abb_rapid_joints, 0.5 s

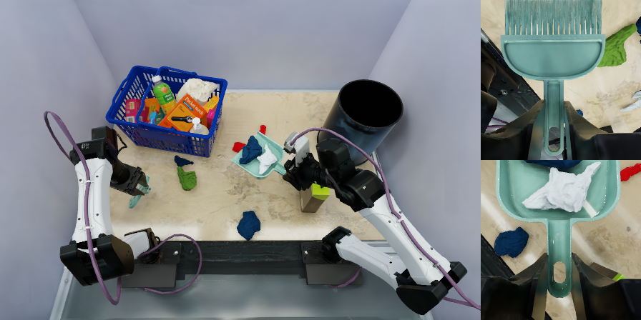R joints 34 49 57 -46 -12 -11, 190 -140 255, 52 61 -60, 77 -64 2, 26. L joints 14 66 66 -84 1 -56, 166 315 194, 10 1 -100, 93 -35 9, 21. Camera -163 9 978, 48 -1 -88, 0 -100 1
T_ROB_R: MoveAbsJ [34.3,48.5,57.3,-46.2,-11.9,-10.8], vmax, fine, tool0;
T_ROB_R: g_MoveTo 25.6;
T_ROB_L: MoveAbsJ [14.3,66.2,66.3,-84.2,1.1,-55.6], vmax, fine, tool0;
T_ROB_L: g_MoveTo 21.4;

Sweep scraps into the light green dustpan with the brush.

T_ROB_R: MoveAbsJ [15.5,51.1,68.8,-53.7,-16.1,-12.2], vmax, fine, tool0;
T_ROB_R: g_MoveTo 0.3;
T_ROB_L: MoveAbsJ [11.4,64.0,67.3,-79.8,-1.7,-50.9], vmax, fine, tool0;
T_ROB_L: g_MoveTo 0.0;
